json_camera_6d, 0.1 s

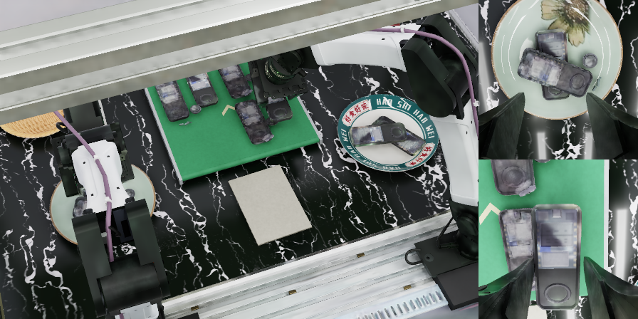R 71 -127 1490, -12 7 99, 96 -24 14, 46. L -251 39 1328, -19 9 98, 94 -26 20, 64. Camera 1198, 0 -61 -80
{"right": {"position": [0.071, -0.127, 1.490], "rotation": [-0.250, -0.968, 0.037, 0.961, -0.243, 0.135], "gripper": 0.046}, "left": {"position": [-0.251, 0.039, 1.328], "rotation": [-0.276, -0.961, 0.033, 0.943, -0.263, 0.204], "gripper": 0.064}}

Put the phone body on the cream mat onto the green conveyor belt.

{"right": {"position": [0.060, -0.183, 1.531], "rotation": [-0.285, -0.958, 0.010, 0.940, -0.278, 0.197], "gripper": 0.001}, "left": {"position": [-0.251, 0.039, 1.328], "rotation": [-0.275, -0.961, 0.032, 0.943, -0.263, 0.204], "gripper": 0.064}}
